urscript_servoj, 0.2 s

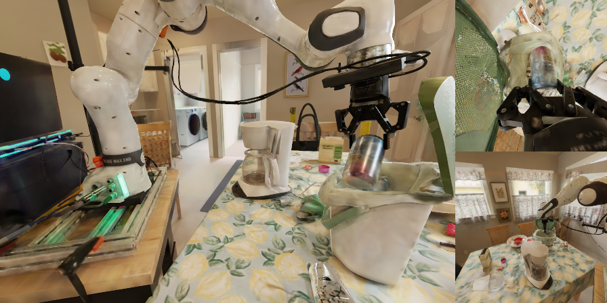R joints 1 32 -23 -92 4 127 -49, 663 -246 285, 2 -16 -99, -50 86 -15, 64. Camera 268 -629 407, 12 96 -27, 99 -14 -4
servoj([0.0132, 0.5619, -0.3946, -1.6020, 0.0710, 2.2151, -0.8572])
rq_move(70)

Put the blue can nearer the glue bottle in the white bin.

servoj([-0.0404, 0.6780, -0.3658, -1.5310, 0.1089, 2.2458, -0.8896])
